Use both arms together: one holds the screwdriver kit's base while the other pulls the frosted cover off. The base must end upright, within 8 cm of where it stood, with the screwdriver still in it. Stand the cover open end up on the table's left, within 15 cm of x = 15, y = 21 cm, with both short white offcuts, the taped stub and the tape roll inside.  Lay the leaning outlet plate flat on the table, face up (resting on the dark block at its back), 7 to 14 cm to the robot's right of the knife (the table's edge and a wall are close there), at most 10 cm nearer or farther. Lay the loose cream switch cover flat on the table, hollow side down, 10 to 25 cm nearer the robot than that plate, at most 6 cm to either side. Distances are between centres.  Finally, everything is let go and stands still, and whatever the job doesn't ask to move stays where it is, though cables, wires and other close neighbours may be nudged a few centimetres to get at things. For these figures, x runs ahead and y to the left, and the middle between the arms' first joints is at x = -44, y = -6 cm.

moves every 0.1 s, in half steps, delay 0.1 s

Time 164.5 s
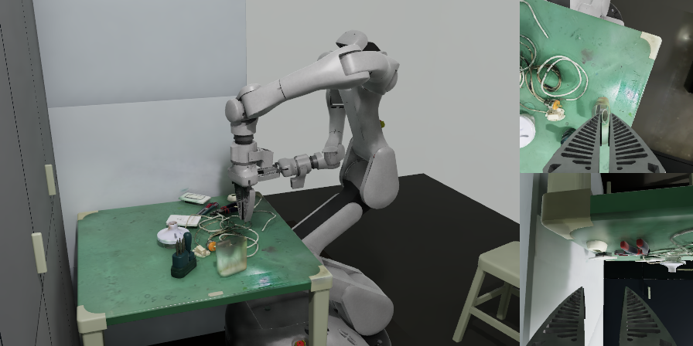C520 R493690772403517483517500401067e600620840 L490672628500600500556500417013e558544618

done
